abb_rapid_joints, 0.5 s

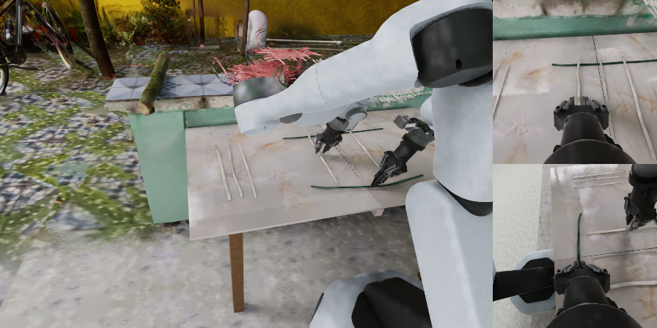R joints 25 66 -109 120 83 -20 20, 238 27 17, 7 42 -91, 99 -15 0, 7. L joints 14 -46 53 -107 -110 18 -67, 449 123 21, 43 -3 -90, -6 -100 0, 28. Camera -363 597 655, 77 -18 -61, -23 -97 0
T_ROB_R: MoveAbsJ [25.3,66.1,-109.1,119.5,82.9,-20.0,19.9], vmax, fine, tool0;
T_ROB_R: g_MoveTo 6.6;
T_ROB_L: MoveAbsJ [14.5,-45.9,52.7,-107.4,-110.0,18.4,-67.4], vmax, fine, tool0;
T_ROB_L: g_MoveTo 27.7;

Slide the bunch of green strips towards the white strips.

T_ROB_R: MoveAbsJ [33.9,63.4,-108.2,116.0,82.4,-21.4,6.7], vmax, fine, tool0;
T_ROB_R: g_MoveTo 0.0;
T_ROB_L: MoveAbsJ [12.1,-35.0,50.1,-113.9,-113.4,22.7,-64.3], vmax, fine, tool0;
T_ROB_L: g_MoveTo 28.3;
